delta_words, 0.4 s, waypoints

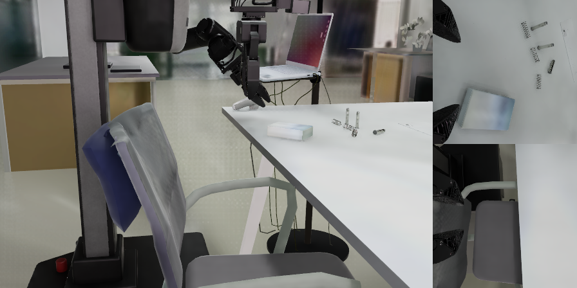R 75 146 1063, -1 100 2, 11 2 -99, 38. L 176 254 1539, 64 74 -18, -28 1 -96, 92. Camera 333, 0 24 97, 100 0 0

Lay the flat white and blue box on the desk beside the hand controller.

R left 114 up 14 near 95 tipnear 1 ccw 2 tipright 1 close 1 L right 24 down 16 near 85 cw 16 tipleft 2 open 1
